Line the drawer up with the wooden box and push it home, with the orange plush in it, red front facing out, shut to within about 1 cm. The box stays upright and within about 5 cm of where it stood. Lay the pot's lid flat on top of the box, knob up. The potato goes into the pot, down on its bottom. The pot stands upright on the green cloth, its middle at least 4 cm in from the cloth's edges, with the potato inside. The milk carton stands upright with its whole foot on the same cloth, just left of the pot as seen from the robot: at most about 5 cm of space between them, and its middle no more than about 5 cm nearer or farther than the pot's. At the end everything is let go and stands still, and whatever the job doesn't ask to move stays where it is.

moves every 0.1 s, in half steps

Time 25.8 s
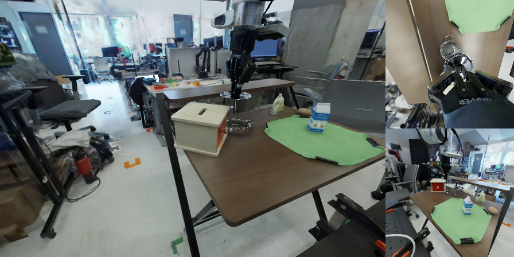C527 R533533373498600501529502404017e595420281

R425496458497496495490
R421498468497496495490
R414504476497496495490
R415510483
R419514487498498496490
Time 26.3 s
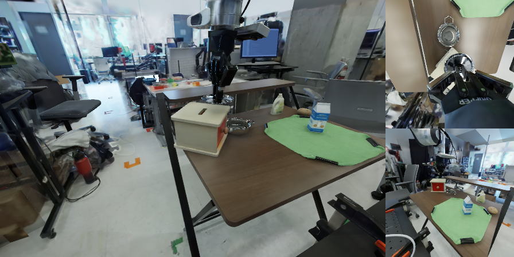C527 R519534366499600501534501406017e589422280

R437512492
R450514497
R462514498497502495490
R466514498
R475510498
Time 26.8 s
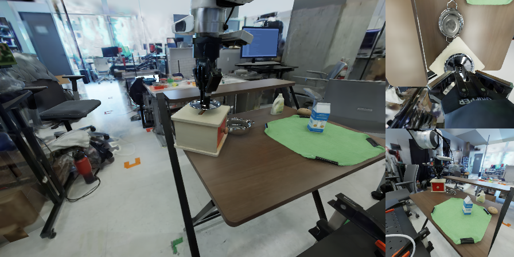C527 R509537365499600500537501407017e585428281

R484512499
R493512499
R497514499
R497514499
R497514499
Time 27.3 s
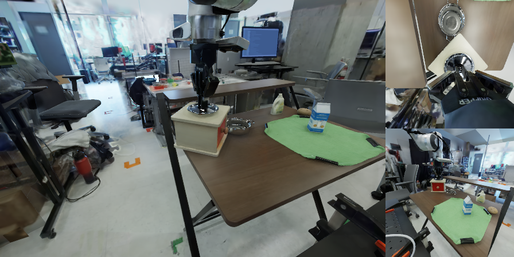C527 R508541365499600500537500407017e583431282

R496516500
R496510500
R496504500
R494500501
R494498501
R494498501
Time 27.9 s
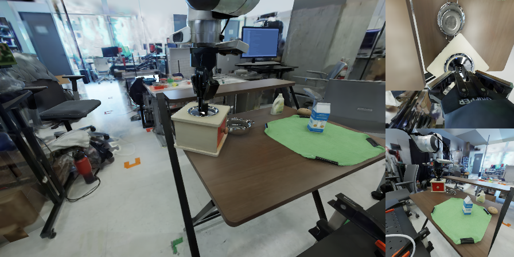C527 R508543365500600499537499407017e583432283

R494498501
R496498500
hold
hold
R504500500
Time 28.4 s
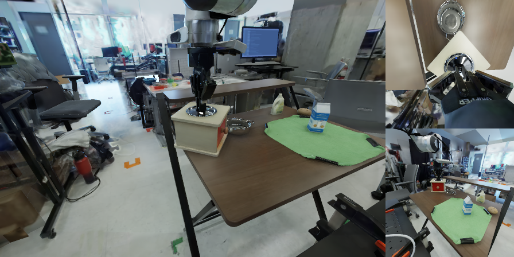C527 R506543365500600500535500406017e582433282

R507500501
R507500501
R504500500
hold
hold
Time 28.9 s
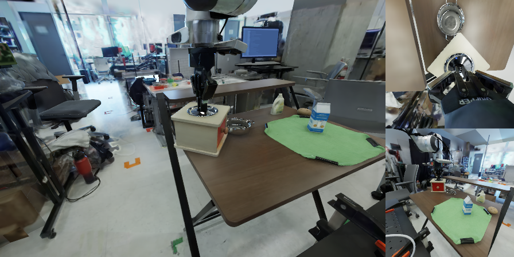C527 R507543365501600500535499406017e582433282

hold
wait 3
R500498500501498502531
R500498500501498502531
R500498500501498502530
R500498500501498502522
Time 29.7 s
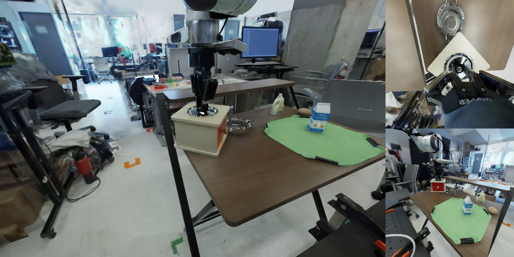C527 R507543365501600500535499406039e582433282

R500478500501498502513
R500456500501498502505
R502436499
R503426496
R525442497
